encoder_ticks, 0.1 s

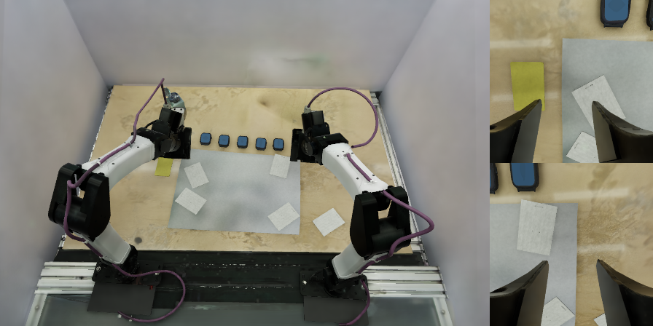R joints 16 93 68 -31 8 14, 378 -212 115, 56 1 -83, -1 -100 -2, 57. L joints -17 94 64 -26 -10 -14, 377 208 95, 57 -1 -82, -1 -100 0, 56. Camera -156 -34 966, 50 1 -86, 6 -100 2
2230,3105,2825,1691,2141,2209,57,1852,3117,2779,1750,1936,1890,56

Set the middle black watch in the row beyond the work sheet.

2237,3110,2789,1747,2159,2211,57,1852,3117,2779,1750,1936,1890,57
